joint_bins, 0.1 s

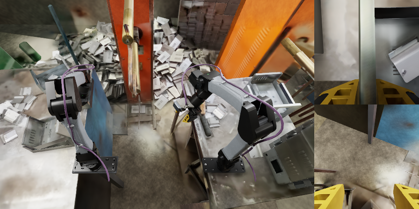R joints 25 93 71 -72 -40 -96, 199 -101 152, -32 56 -77, 87 50 0, 50. L joints 11 113 73 -46 -28 -84, 341 458 38, -3 47 -88, 99 12 2, 12. Camera -199 22 899, 52 -1 -85, 0 -100 1

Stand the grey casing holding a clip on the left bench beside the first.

128 128 128 128 128 128 138 128 128 129 127 128 128 0
